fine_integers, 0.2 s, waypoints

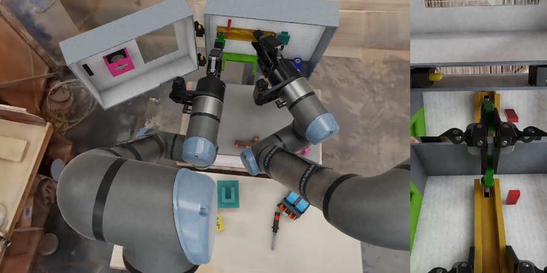R 778 -13 1120, 87 50 1, 0 -1 100, 37. L 746 90 1121, 99 -12 -1, 1 -1 100, 9. Camera 247 80 1769, 35 5 -94, 5 -100 -3
77784,-1328,112009,9192,15744,15963,3717,74603,9042,112088,12736,11194,11214,907

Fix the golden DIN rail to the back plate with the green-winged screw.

77899,-1615,111989,9232,15709,15917,0,74804,9026,112021,12733,11222,11247,8
